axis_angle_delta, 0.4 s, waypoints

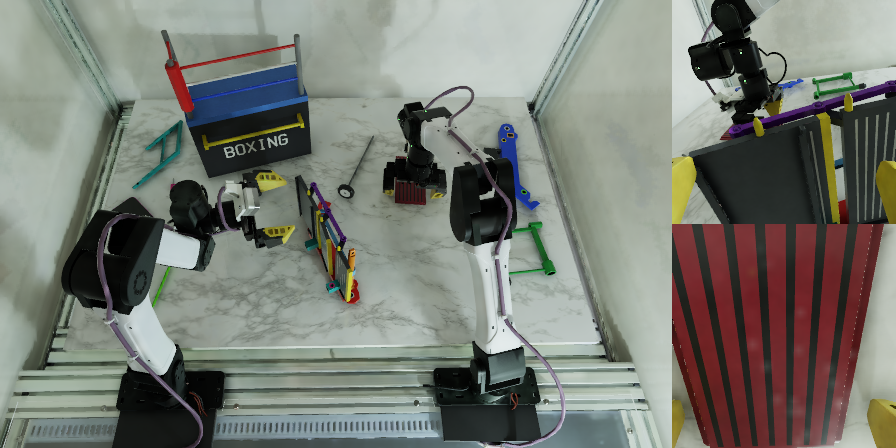R 456 -205 13, -1 -1 -100, -9 -100 1, 92. L 319 85 173, 18 -98 1, -96 -18 -21, 92. Camera -170 -5 946, 50 -1 -87, -1 -100 1

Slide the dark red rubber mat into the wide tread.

right position: 0.0 0.0 -0.2; rotation: 0.52 -0.52 0.68 0.1; gripper: 5.0
left position: 0.0 0.0 0.0; rotation: -0.12 0.99 -0.03 0.1; gripper: 9.3
